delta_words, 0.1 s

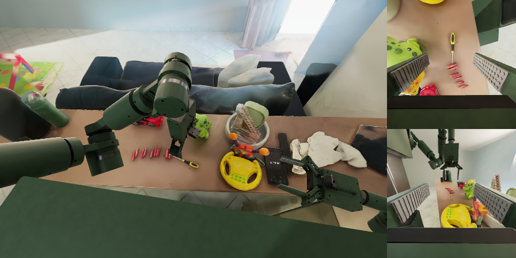R 271 521 177, -94 0 34, 34 0 94, 85. L -32 555 284, 0 100 0, -43 0 -90, 85. Base. Head 8 57. Camera 698, 0 84 54, 100 0 0

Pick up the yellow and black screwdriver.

R right 0 L right 0 tipaway 0 B500500500
